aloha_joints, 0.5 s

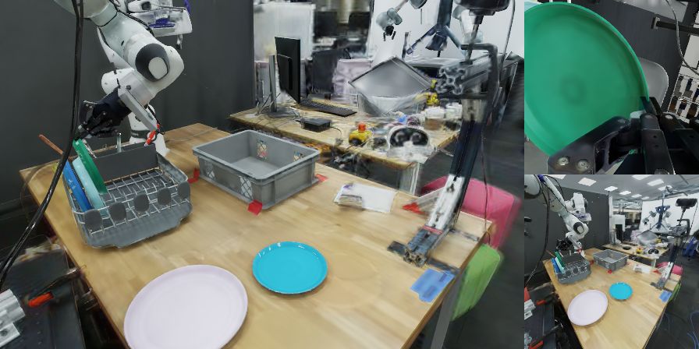R joints 20 36 19 -93 26 81 -65, 299 416 285, -86 6 -50, -50 -17 85, 3. Camera 238 -531 540, 50 75 -43, 81 -58 -5
[0.357, 0.636, 0.338, -1.617, 0.462, 1.416, -1.133, 0.03]

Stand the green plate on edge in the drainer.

[0.338, 0.676, 0.354, -1.577, 0.454, 1.410, -1.124, 0.00]
